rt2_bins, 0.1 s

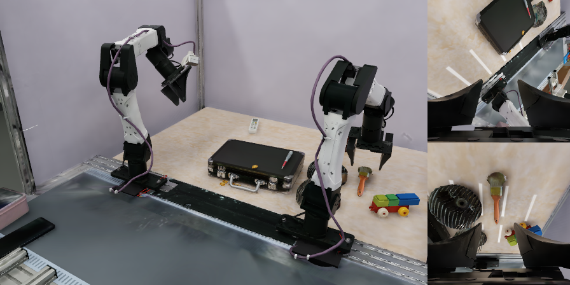R 344 -374 96, 38 -1 -93, 7 -100 4, 81. L 196 250 257, 22 -63 -75, -54 -72 44, 84. Camera -836 -459 670, 79 44 -42, 49 -87 0

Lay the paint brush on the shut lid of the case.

0 128 128 128 128 128 128 36 128 128 128 128 128 128 27
